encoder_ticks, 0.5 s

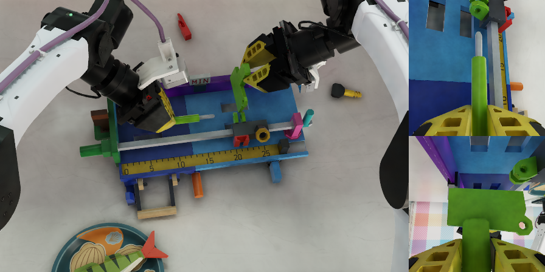R joints 8 130 118 -75 -54 90, 428 -110 153, -9 81 -58, -99 -13 -4, 21. L joints -22 130 108 -64 46 50, 374 22 93, -23 -68 -69, -90 -11 41, 12. Camera 3 2 859, 40 -5 -91, -3 -100 4
2141,3527,3388,1189,1429,3075,21,1796,3522,3277,1319,2576,2613,12

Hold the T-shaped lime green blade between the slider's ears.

2141,3530,3370,1207,1431,3073,0,1796,3522,3277,1319,2576,2613,0
